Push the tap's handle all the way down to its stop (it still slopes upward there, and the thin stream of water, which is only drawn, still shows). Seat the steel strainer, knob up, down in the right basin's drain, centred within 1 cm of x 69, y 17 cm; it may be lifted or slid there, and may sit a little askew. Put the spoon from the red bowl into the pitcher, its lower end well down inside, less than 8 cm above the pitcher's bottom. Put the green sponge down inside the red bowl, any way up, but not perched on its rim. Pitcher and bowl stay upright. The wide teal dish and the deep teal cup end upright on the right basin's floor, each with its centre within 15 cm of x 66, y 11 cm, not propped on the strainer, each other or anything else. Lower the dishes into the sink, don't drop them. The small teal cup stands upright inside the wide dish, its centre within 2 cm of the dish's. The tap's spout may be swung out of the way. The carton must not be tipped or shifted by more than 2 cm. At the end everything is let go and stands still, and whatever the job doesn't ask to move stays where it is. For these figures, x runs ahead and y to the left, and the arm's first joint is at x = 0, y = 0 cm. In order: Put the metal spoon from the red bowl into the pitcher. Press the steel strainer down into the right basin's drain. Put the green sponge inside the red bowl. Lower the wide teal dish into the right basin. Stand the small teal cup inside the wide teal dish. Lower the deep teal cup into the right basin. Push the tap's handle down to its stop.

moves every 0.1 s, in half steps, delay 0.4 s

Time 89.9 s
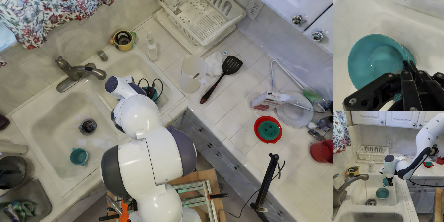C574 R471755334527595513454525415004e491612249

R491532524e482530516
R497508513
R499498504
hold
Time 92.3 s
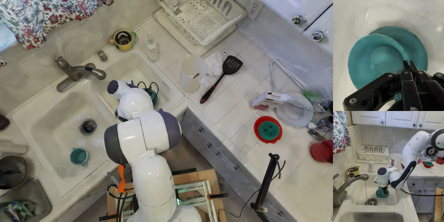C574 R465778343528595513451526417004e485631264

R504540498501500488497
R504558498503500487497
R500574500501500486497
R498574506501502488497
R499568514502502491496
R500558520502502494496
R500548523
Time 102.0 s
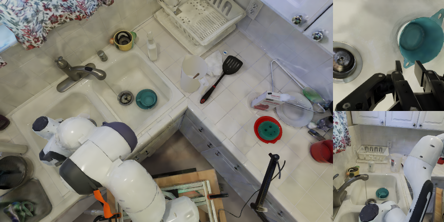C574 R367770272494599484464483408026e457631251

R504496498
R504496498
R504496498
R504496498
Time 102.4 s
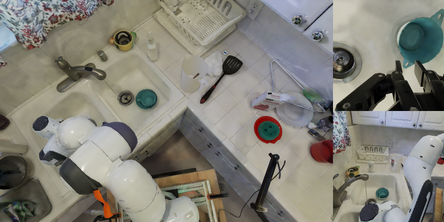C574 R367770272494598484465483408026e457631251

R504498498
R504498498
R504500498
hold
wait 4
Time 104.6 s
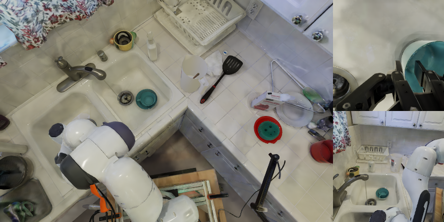C574 R374787267493598483465482408026e453637253

R485520506
R485520506
R485518503
R489514501
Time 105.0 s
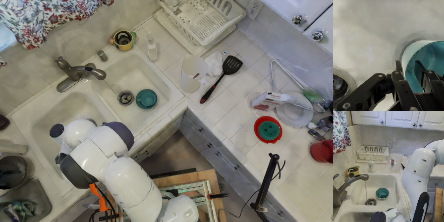C574 R374788267493598483465482408026e453639254

R492508501
R497502500
hold
R500494500
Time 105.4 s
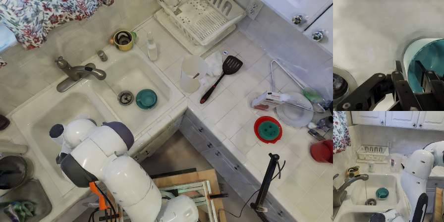C574 R372790268493598484465483408026e452641254

R501494498
R502494497
R502496497
R502496497
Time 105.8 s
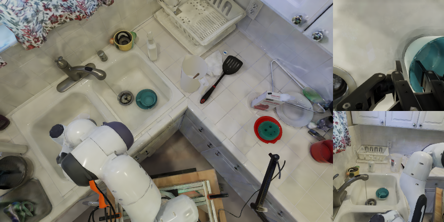C574 R371791268493598484465483408026e451642255

R502496497
R502496497
R502496497
R504496498
R504496498
R504496498
R504496498
R504496498
R504496498
R503498500
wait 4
R502500501498500499475
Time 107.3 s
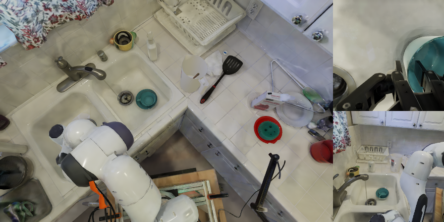C574 R372791268493599484465483408026e452642254

R502500501498500499475
R502500501498500499479
R500500500498500499489
R501502498498500499495
R503504500498500499495
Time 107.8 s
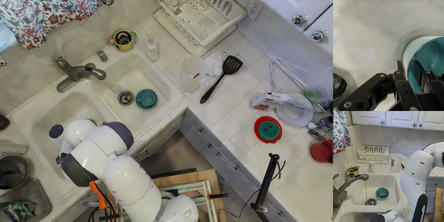C574 R372791268493599484465483408017e452642254

R504504498498500499495
R504504498
R503504500
R503504500
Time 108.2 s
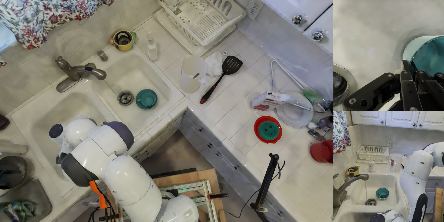C574 R371790268493598484465483408005e452641255

R503504500
R501504498
R501506498
R501504498
R501504498
R501504498
R501504498
R501504498
R501504498
R501478498
R501450498
R503414502
R503380505
R514344514
R526320518
R539306525
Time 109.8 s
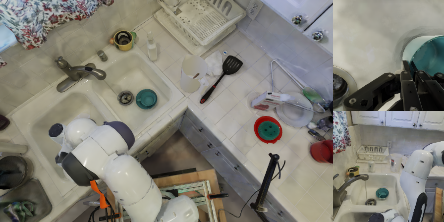C574 R372789268494598483464482408005e453640255

R547302527
R563310537506498499495
R574320545506498499495
R596348565507498501495
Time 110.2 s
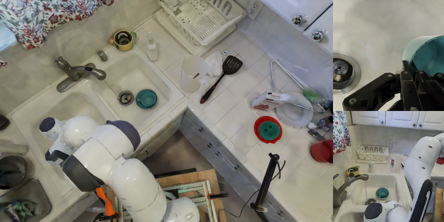C574 R372770270493598482464480409005e460629252

R613374583506498502495
R629416599
R637446607
R637470610
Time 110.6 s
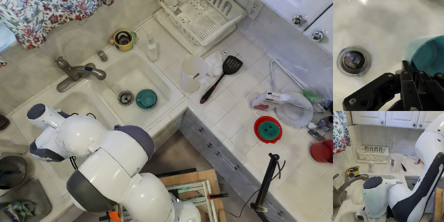C574 R380743277494598481464480409005e472614244

R633482612
R629486614
R627486617
R621488621
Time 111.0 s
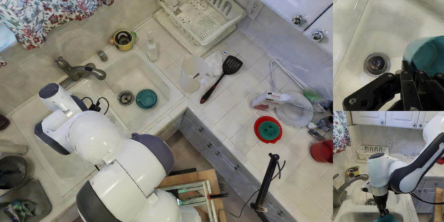C574 R399731292494598482464481409005e482606238

R618492625504498501495
R609520624
R600550622
R581596607
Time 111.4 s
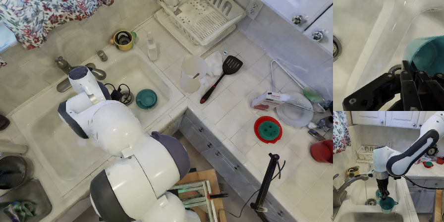C574 R422731309494598482464481409005e489606240

R561632594
R530660575506496502495
R507678562508496503495
R492676549509496502495
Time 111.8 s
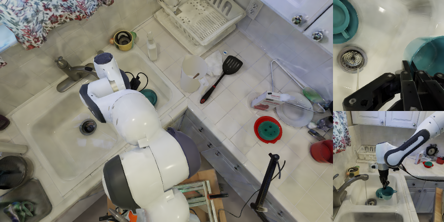C574 R442734324494598482463481409005e495609245

R483668545509496502495
R479636542512498501495
R481608544513498500495
R485562544513500500495
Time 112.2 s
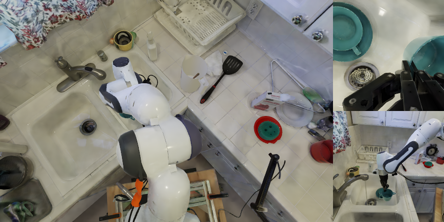C574 R450757329494598479464479409005e497621258

R487528546513500500495
R488506544514502498495
R489496543514500498495e480502500
R489496537512500497495
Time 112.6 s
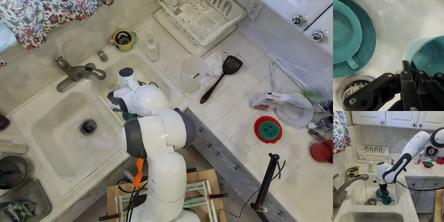C574 R450778329494597478465477409005e496634267

R490498533511500499495
R490498525508500499495
R495498516506502499495
R501500508
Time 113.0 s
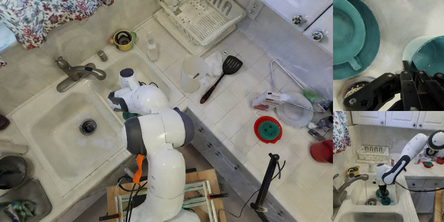C574 R449781331493598479465478409005e496637268

hold
hold
hold
hold
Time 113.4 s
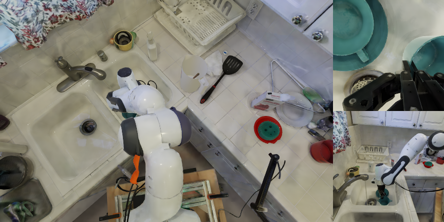C574 R448780335494598483465482408005e494637268

hold
hold
hold
hold
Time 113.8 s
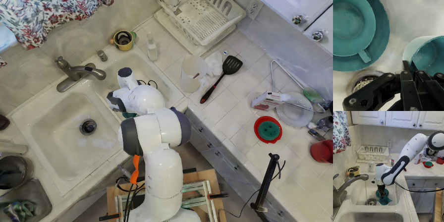C574 R448781335494598483465482408005e493637269

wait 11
R498518499497500498495
R500536500495500493495
R500548500493500492495
R502552504495500493495
R503546510495498493495
R506538512497498495495
R506524515
R506514515
R507506513
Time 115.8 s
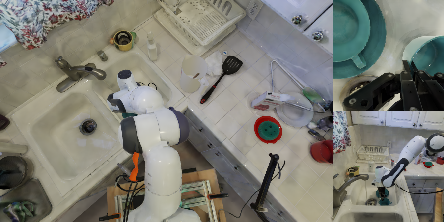C574 R447786333495598481464481409005e493640270

R506504512
R507504511
R508504509
R508504506
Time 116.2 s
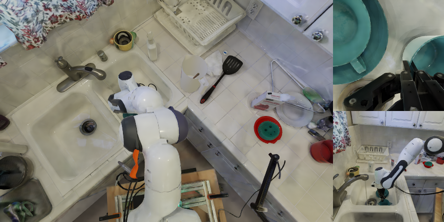C574 R447790333495598481464480409005e492644271

R505502504
hold
hold
hold
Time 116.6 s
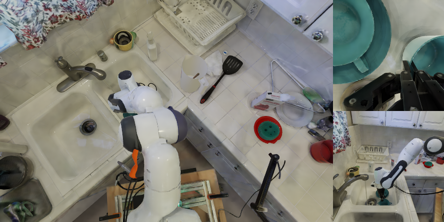C574 R448790334496598481464481409005e492644271

hold
hold
R500500500500500500515
R500500500500500500515
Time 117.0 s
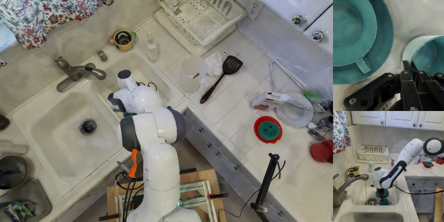C574 R448790335498598480464481409005e491645272

R500500500500500500514
hold
hold
hold
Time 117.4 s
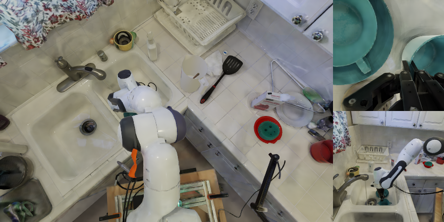C574 R448790335498598480464481409011e491645272

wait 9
R500474503
R501448508
R496406512503502502500
R490370513505502504500
R481336505507504508500
R476316491507506511500
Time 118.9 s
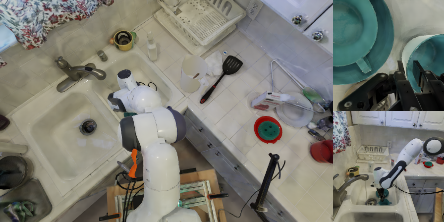C574 R448790335498598480464481409020e491644271

R476308481507508513500
R479308476507508513500
R481312472507508513495
R481316472507508513495
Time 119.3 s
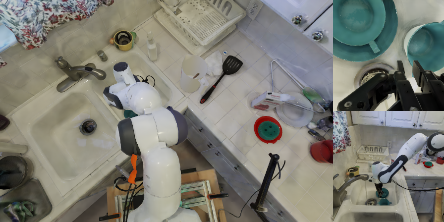C574 R446774341497599484464484408020e492636268

R481320472509506512495
R481322475509506512500
R477324477510504513500
R474328482510504513500
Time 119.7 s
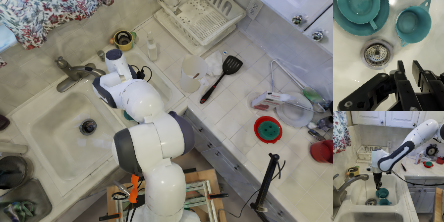C574 R440746343490599490462487409017e494621258

R459336491512504514500
R444342500512506514500
R419356513510506516494
R402368525512508517494
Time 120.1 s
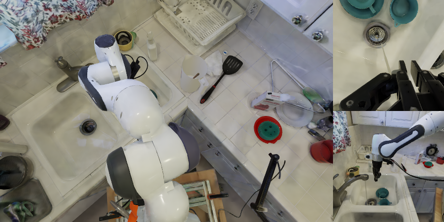C574 R435718344484599496459490409014e494610246

R376392538511510519494
R362410547512510520500
R346438557511510519500
R339458569511508519500
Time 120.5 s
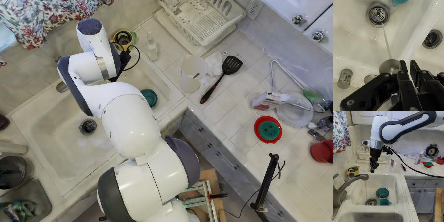C574 R426694346479598505458495410010e493604238

R343478577512508517495
R350490583510508516495
R378496577509508515500
R400496569509508515500
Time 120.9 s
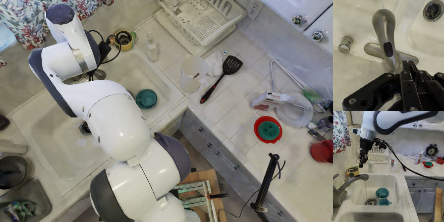C574 R406679350472595513454499411006e488606240

R438496553507506511500
R466494540504504508500
R482492529503504505499
R491492521
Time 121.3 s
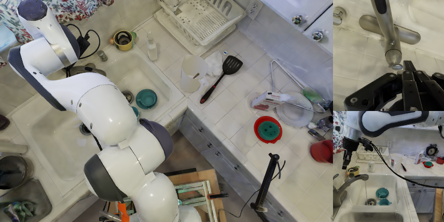C574 R386677358467593518452500412001e480615250

R494494513
R495496509
R497498508
R498500506
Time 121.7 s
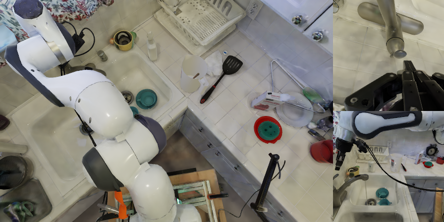C574 R380677362464591520451500413001e476620254

R499502504
hold
hold
hold
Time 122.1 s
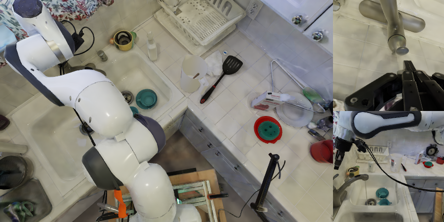C574 R380676363464591521450500413001e476621254

hold
hold
R487514507
R473530515
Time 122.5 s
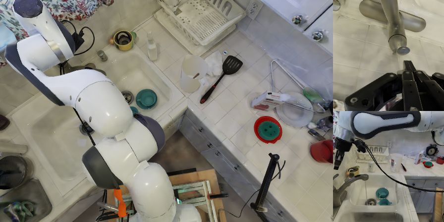C574 R379677364464591521450500413001e475622255

R465544518
R463552522
R476546517
R490536513
R505526507
R513520500
R521524493
